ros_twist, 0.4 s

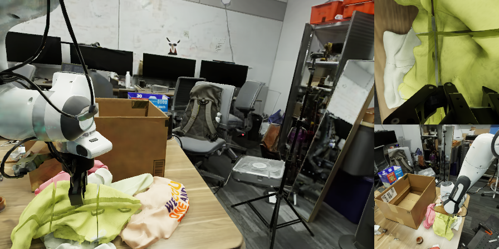R 455 53 76, 0 0 -100, 90 44 0, 21. Camera 15 -262 465, 95 11 -28, 14 -99 10

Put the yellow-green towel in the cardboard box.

twist: {linear: {x: 0.003, y: -0.001, z: 0.083}, angular: {x: 0.01, y: 0.00, z: 0.00}}
gripper: {position: 0.000}
